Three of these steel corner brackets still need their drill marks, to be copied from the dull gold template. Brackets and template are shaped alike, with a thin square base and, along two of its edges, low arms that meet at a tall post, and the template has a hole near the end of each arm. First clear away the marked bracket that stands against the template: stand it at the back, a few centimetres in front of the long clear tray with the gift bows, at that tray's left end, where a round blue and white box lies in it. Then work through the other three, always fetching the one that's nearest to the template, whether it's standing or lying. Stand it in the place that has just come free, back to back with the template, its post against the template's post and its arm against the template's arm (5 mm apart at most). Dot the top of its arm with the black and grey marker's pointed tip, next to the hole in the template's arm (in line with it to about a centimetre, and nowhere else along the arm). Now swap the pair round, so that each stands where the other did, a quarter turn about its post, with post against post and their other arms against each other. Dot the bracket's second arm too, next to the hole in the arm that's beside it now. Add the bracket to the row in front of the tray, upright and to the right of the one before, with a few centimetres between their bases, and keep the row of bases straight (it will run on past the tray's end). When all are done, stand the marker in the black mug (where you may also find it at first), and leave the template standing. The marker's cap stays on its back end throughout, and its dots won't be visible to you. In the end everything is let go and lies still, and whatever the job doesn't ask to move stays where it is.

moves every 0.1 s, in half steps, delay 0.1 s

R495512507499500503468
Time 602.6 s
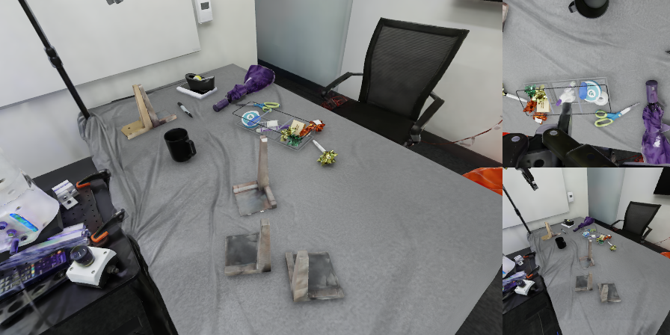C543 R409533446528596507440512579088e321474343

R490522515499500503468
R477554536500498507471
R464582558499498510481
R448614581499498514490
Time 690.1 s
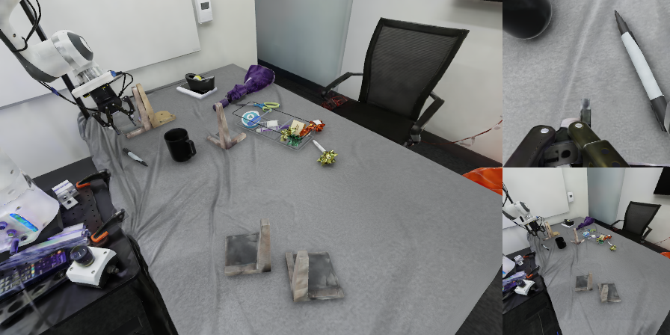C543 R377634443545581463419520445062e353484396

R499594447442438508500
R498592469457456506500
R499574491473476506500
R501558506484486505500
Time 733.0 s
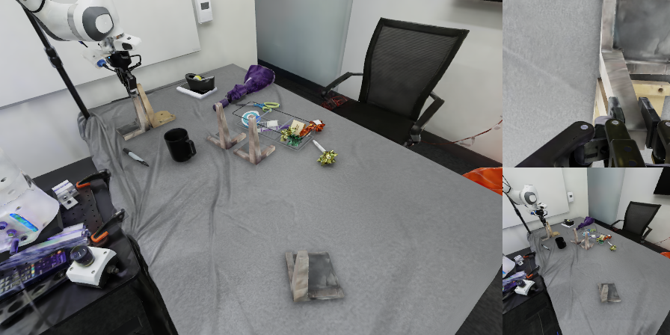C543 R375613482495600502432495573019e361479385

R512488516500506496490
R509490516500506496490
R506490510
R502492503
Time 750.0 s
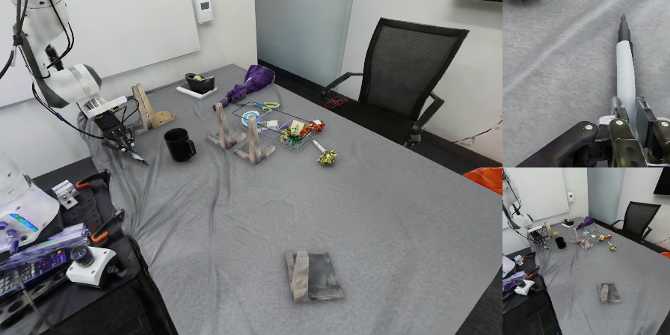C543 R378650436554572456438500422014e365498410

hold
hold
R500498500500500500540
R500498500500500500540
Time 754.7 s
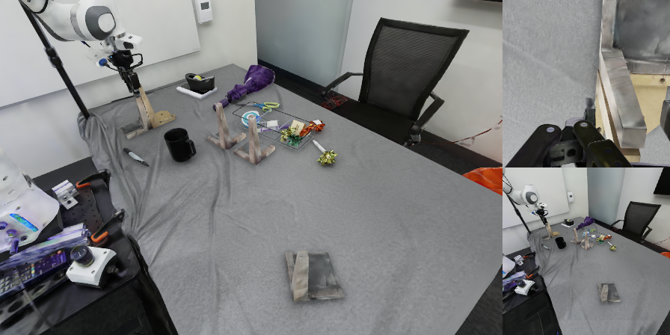C543 R376614485497600502434496575056e361480387

hold
R501496497
R501496497
R501496497
R501496497
R501496497
R502496496
R501496497
R501496497
R501498497
R501498497
R500500496
R500500496
R500500496
R500500496500500500460
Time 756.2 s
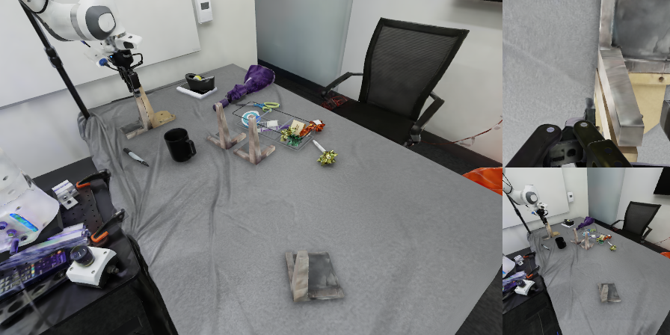C543 R376614485497600503433496575056e361481387

R500500496500500500460
R500500496500500500460
R500500496500500500460
R500502496500500500466
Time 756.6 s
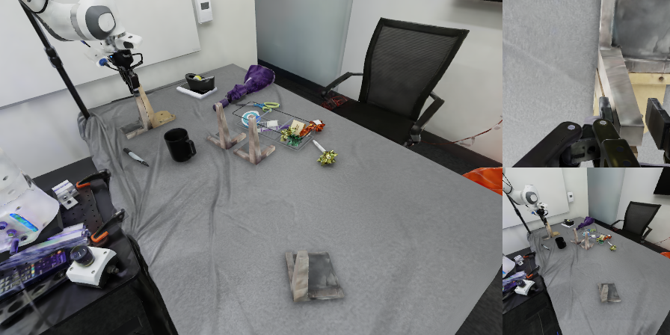C543 R376613485497600503433496575024e361480387

R500500496500500500476
R499502498500500500481
R499502498500500500481
R499502498500500500481
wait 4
R491494492
R482486485
R469468483
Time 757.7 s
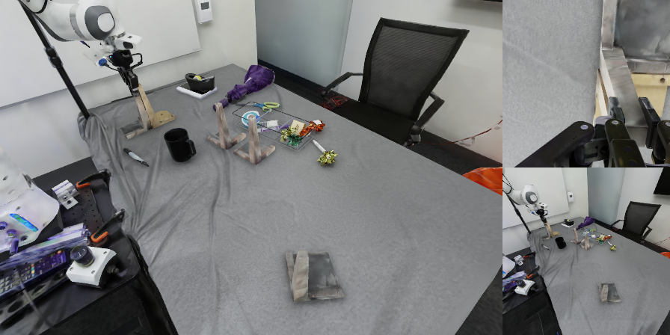C543 R376613484498600503433497574019e360480387

R460452486
R435432519
R418416554
R401416601
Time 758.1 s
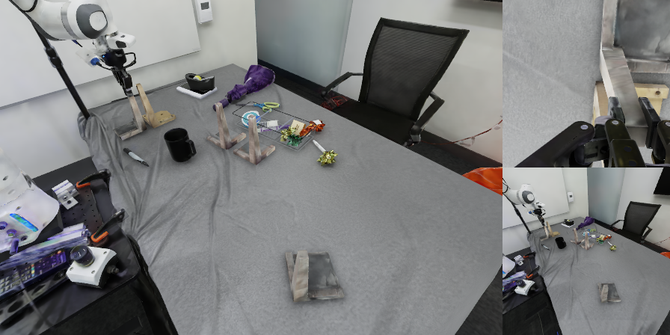C543 R369610482498600502432498574019e357478385

R389424636
R402454658
R422486668
R451522646499504505490
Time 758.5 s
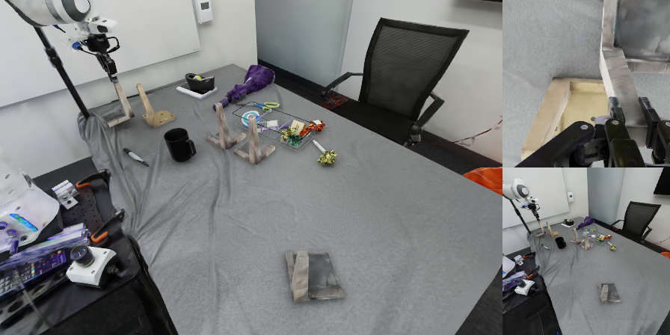C543 R353602497500600503432497573019e355481390

R474548623499506505490
R494552589498506504490
R504544562
R505528548
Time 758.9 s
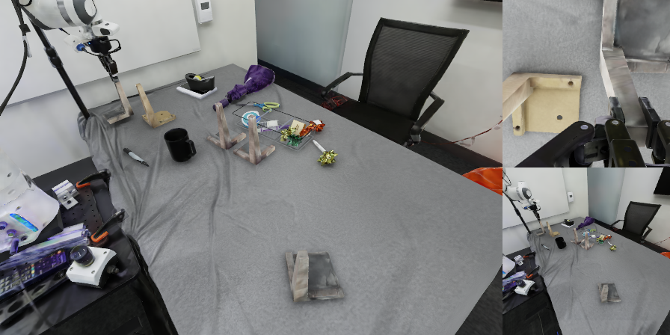C543 R349610507498600502433497574019e359488400

R502514540
R501504538
R500500539
R499500535
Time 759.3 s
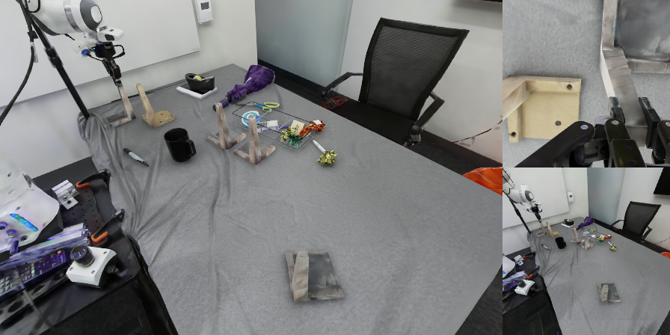C543 R350613508498600501433498574019e360490403

R499500535
R501500534
R501500534
R501500534
R501500534
R499500531
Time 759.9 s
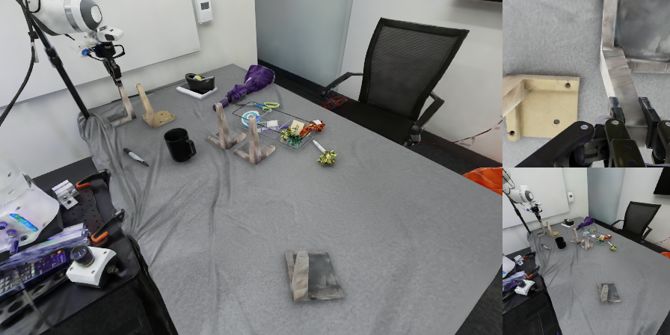C543 R350613510498600502433498575019e360491404

R500500523
R500498512
hold
hold
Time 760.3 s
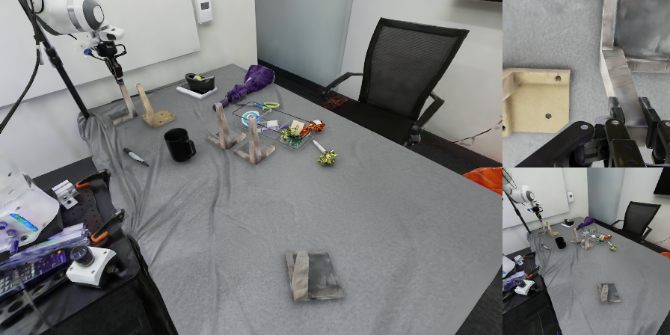C543 R350613513498600503434496575019e360493406

R501498495
R500498493
R500498493498500501537
R500498493498500501537
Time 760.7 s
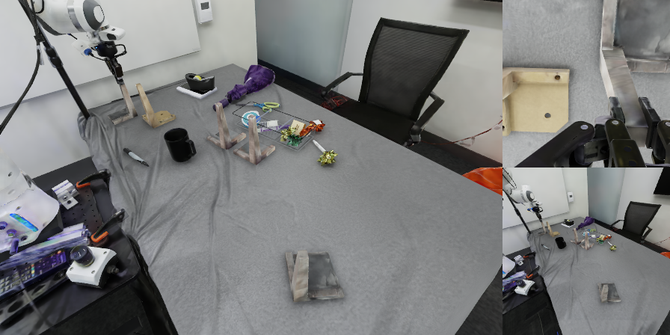C543 R350613513498600503434496575019e360493406

R500498493498500501537
R499500491498500501528
R498502489498498501519
R499502491498498501510
